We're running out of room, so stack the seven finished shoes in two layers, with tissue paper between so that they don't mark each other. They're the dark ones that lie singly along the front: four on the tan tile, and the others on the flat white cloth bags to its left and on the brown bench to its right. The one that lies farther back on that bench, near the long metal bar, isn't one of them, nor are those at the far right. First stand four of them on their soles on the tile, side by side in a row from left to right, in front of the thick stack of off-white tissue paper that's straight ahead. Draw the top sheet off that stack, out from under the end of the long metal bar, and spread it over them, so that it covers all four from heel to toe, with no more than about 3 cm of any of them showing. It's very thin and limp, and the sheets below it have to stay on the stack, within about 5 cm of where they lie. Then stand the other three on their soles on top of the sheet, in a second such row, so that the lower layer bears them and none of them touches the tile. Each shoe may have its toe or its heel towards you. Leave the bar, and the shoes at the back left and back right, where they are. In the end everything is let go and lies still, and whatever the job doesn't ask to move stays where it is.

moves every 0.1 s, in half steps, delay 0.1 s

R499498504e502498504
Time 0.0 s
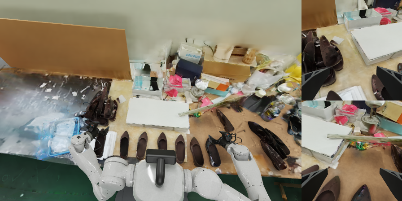C558 R620781356476561575595500530089e624710236 L412777372535557574591499458090e434765264

R494494519503500500500e508494515
R488488539504502498500e517490530
R479484556506502500500e524484546
R465480572506502502500e528480563
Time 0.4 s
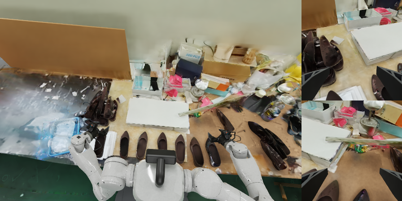C558 R618779362478559577596499528089e627708242 L412777372535557574591499458090e434765264

R453482583506502502500e530480578
R439486590505504504500e529480593
R423496590502506507500e523482606
R405506587499506507500e515486618
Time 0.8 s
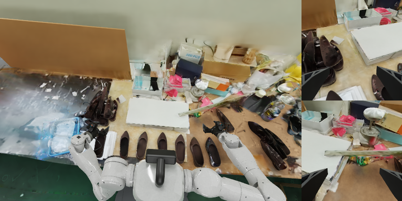C558 R608776380480556581597502523089e631705259 L412777372535557574591499458090e434765264

R389518578495508509500e505492627
R370532566488508511500e492502633
R359550545482510511500e480506638
R350564522478510510500e466516636
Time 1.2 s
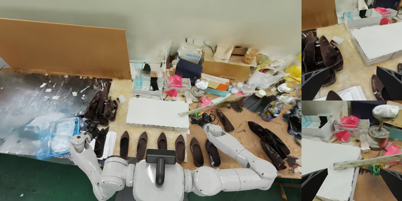C558 R581784394484562577599512511089e629705287 L412777372535557574591499458090e434765264

R342578494471510507500e452524630
R340580469468510504500e440532623
R339580442465508501500e430536613
R344580415462504499500e423540600
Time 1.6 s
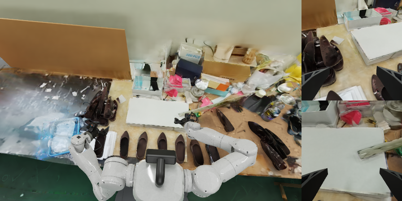C558 R556798389489576564599515499089e620710308 L412777372535557574591499458090e434765264

R353572395460502498500e418542587
R370560381460500495500e416542573
R387546377461498490500e417540561
R404534379465496489500e422536549
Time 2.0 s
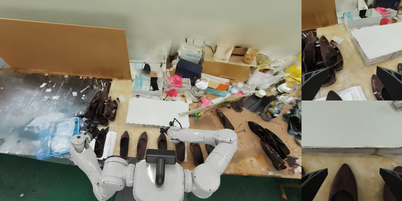C558 R529812362496593536600507493089e603718324 L412777372535557574591499458090e434765264

R420522390472496489500e429532537
R442514408477496491500e444526526
R457506430482494493500e457518516
R475502458490496497500e475510510
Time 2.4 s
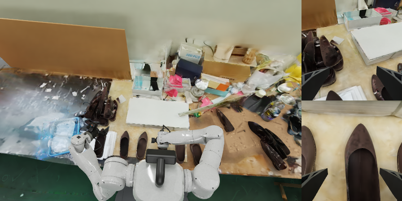C558 R519815346501597522600500495089e593722329 L412777372535557574591499458090e434765264

R490500484e489504504
R498500496
hold
hold
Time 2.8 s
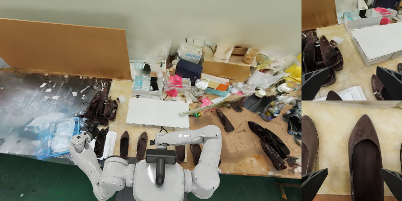C558 R518815345501598521600500496089e591723330 L413777372535557575591499459090e434765264

hold
L500498503e500500500
L502494507503500500500e497498500
L504486517504500501500e493496499
L508480525509500502500e487494500
L511474530512500502500e483492499
L516472534510500501500e479492500
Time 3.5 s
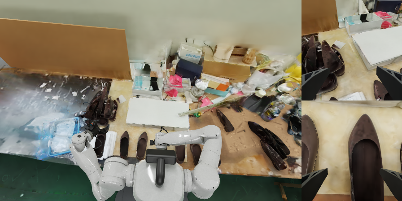C558 R518815344501598521600500496089e591723330 L414772378534552578591502459090e431764264

L519468540510502501500e475490502
L523464544513500500500e470488501
L526464543511500499500e469486500
L533468541508500497500e467484501
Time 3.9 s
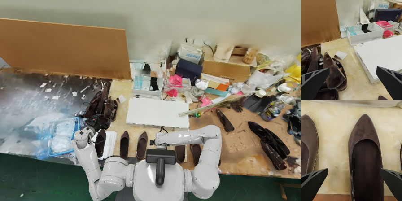C558 R518815344501598521600500496089e591723330 L418766386534545582592504460090e427762264

L533468541510498495500e465482501
L537474540508498494500e464480499
L540484534504498493500e462478502
L542494531499496492500e463476503
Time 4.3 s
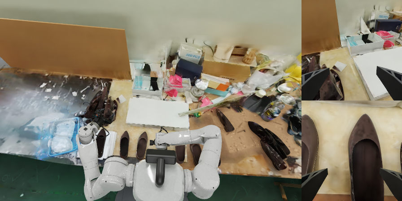C558 R518815344501598521600500496089e591723330 L425759394534538586593501463090e420759264

L542504525494494492500e462474504
L544516519489494491500e462472504
L542528512487494491500e462470504
L540544502481494492500e464470506
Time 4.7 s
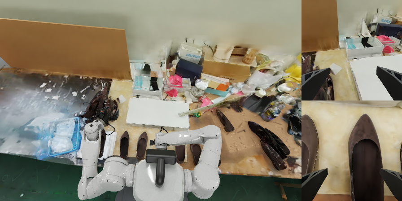C558 R518815344501598521600500496089e591723330 L432761399532540586595492469090e413753265

L536556494477492493500e464468506
L533566483474492496500e466468506
L530576471470492498500e466468506
L525584461466492500500e468466507
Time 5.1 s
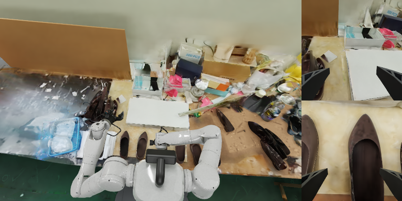C558 R518815344501598521600500496089e591723330 L439774396528554580596482478090e407747266

L520590452463492503500e469466508
L514592441462492507500e472466508
L509590431463494510500e474468506
L504588422463496510500e475468508
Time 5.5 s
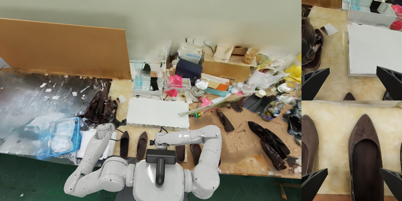C558 R518815344501598521600500496089e591723330 L441794383520576562598482491090e401740268

L496582415463496513500e478468507
L490576413463496513500e481470507
L489566412466498513500e482472509
L485558416469500515500e484474507
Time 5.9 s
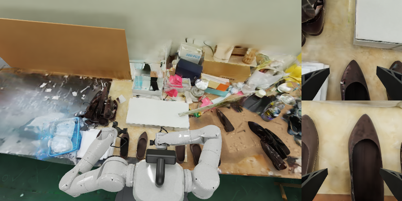C558 R518815344501598521600500496089e591723330 L439809366511590542599489498090e397735269

L483550418470500514500e487478510
L483540428474500512500e488480508
L482530438478500513500e489482507
L486522449481502510500e493486505
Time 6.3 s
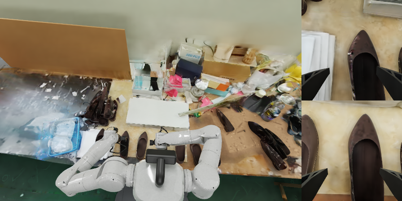C558 R518815344501598521600500496089e591723330 L436816354503596527600497500090e395732270

L491514464488502505500e495490503
L493506481495500503500e496494502
L496504489e499496502
hold
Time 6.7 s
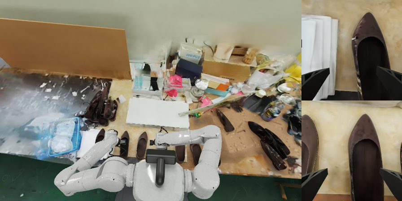C558 R518815344501598521600500496089e591723330 L435818349501598521600499499090e394730271

hold
hold
hold
R497512500500500500460 L506508500499496502460
R496524502500500500460 L513516500499492502460
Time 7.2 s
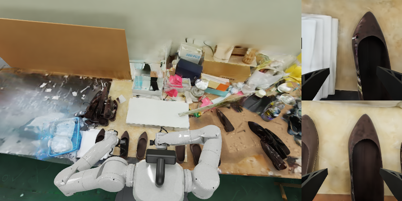C558 R517815344501598521600500496077e591724330 L434818348499598521600501500077e394730271

R497524503500498500460 L519516503500492500463e503508515
R500526503500498500477 L513516503501494498482e499500517
R499528502501498498489 L505518504502498501493
R500526500e486500507 L505518504500496500500
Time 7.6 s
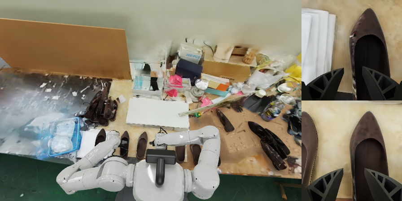C558 R517821344501598521600500497035e589726330 L437822348498598521600501505041e395733273

R499526502e488500505 L507520501
R503528505 L503522503e501502511
R503526503 L502520501e497496513
R502526501 L497518503
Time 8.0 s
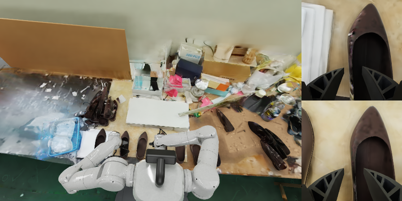C558 R516826344501598521600500498035e587727331 L438827348498598520600500506041e396735274

R500528503 L499522504
R502526501 L502520501
R502514501500500500466 L502510501500500500460
R503504503500500500466 L503502503500500500460
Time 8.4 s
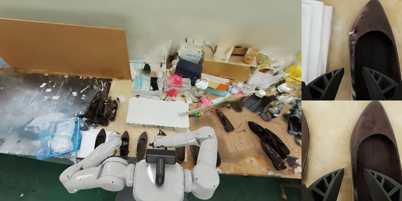C558 R516829344501598521600500497015e586729330 L437829349498598520600501506018e397735275

R503502503500500500479 L503500503500500500474
R503502503500500500492 L503500500501500498493
R503502503500500500492 L503500500501500498493
R503502503500500500492 L503502500498500499493
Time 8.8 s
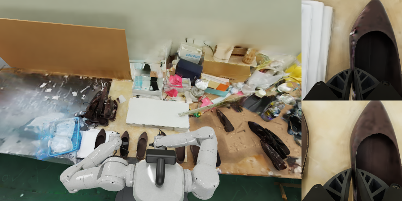C558 R516829344501598521600500498009e585729331 L437829349498598521600501506008e397735275

R480486504500506500492 L514484502501510498493
R458468506500510500492 L527468505503518500493
R455472506502508501492 L520472504503516500493
R471486507 L510488506503508500493e490482518
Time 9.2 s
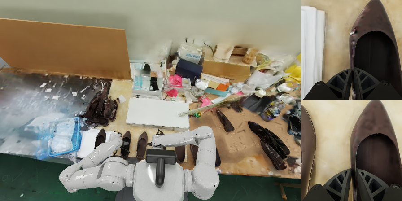C558 R510825345501598520600500493009e582729331 L441826349501598521600500498008e396734276

R486498504503504500492 L505496504502506501493e490482518
R485498503 L505494504502506501493
R487498502500504500492 L505492507502506501493
R489496504e482490509 L505496504
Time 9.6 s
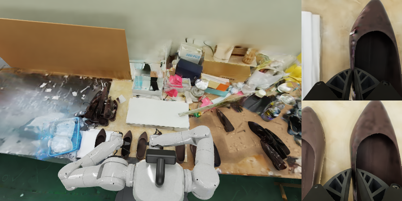C558 R508825345502598521600500491009e579729332 L443825349501598522600500494008e395732278

R489496504e484488510 L505496504502504501493
R489496507503502500492 L506496502e495490509
R490498505 L505496504503504500493e494488510
R492500503 L502494507503506500493
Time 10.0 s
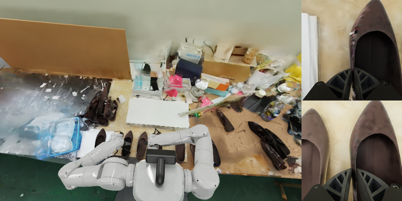C558 R506825345502598521599500489009e577728333 L444825349502598522600500492008e395732279

R490498502 L502496504
R490498502500504500492 L503496503502504501493
R490498502 L505496504
R490498502e482488509 L505496504500504500493
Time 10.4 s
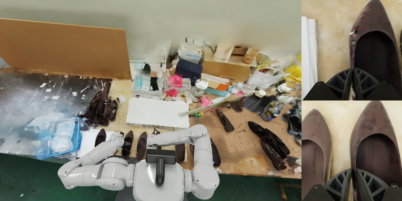C558 R504825345503598521599500488009e575728334 L444825349502597523599501489008e394731280

R490496502501502498492e481486510 L506496502500506500493e495490512
R492496506 L506496502e494488513
R496500505 L500496506
L498496506
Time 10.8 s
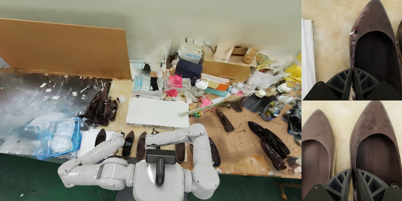C558 R502824345503598521599500487009e572727335 L446824349503597522599500487008e394730281

L497498503
L497498503
L497498503
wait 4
R492506501 L510506501503498500493
R480512502 L520512498503496500493
R474518499 L531518492500496497493
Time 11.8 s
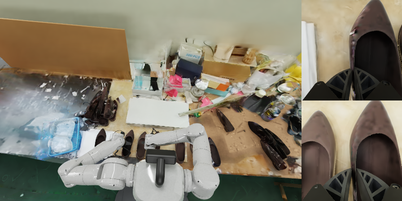C558 R501825346504598522599499487009e570728335 L447825350502597524599501488008e395732281

R477516499 L528516495
R480518499 L523518498
R482520500 L520522498
R489514501500500503514 L514514496498498499514
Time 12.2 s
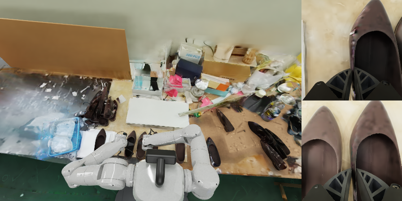C558 R497829346504598521599499487009e567730334 L451829350502597524599500490009e397736281

R494506500500500503510 L505506497498498499511
R498502499499500502507 L503502497500500500508
L503502497
L504502495
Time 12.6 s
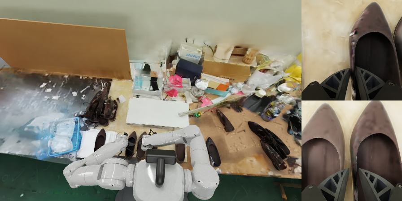C558 R496830346503598521599500487018e566731334 L451829350502597525599501490018e398737281

L504504495
R503488500 L504498495
R504476501 L501492496
R506470500 L500488500
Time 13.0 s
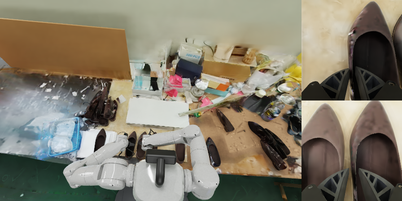C558 R497827346503598521599500487018e567729335 L452828349502597524599500490018e398737281

R506470500 L496488502
R506468500e505470512 L496488502e492486509
R507468501e505466512 L496488502e491484511
R504476501 L497490503
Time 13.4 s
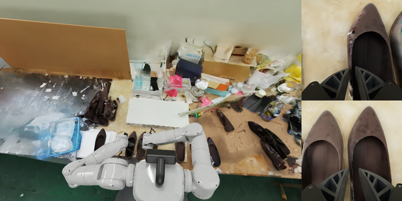C558 R498821346503598521599500486018e569726336 L452826349502597524600500490018e397736281

R515486497501498498516 L497490503
R525488495501500498516 L499490502
R531488498500500500510 L497488503
R531488498 L499486504
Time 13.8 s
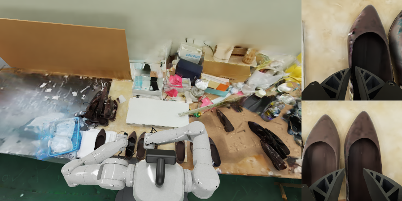C558 R502818346503598521599500487033e573722337 L452824349502597524599500490018e396734282

R530490499 L496486505
R528490498e520476504 L496488505
R529488496e519474503 L497488503
R531492498 L499488504
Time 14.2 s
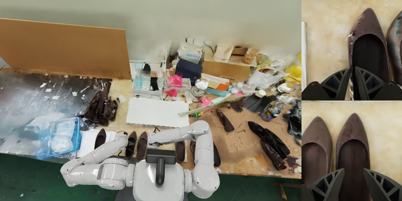C558 R508816345503598521599500487034e578719336 L452822349502597524600500490018e396733282

R531498495 L499488504
R532498496500502500500 L498488506
R531498498 L496488505503500500500
R531498498 L496488505
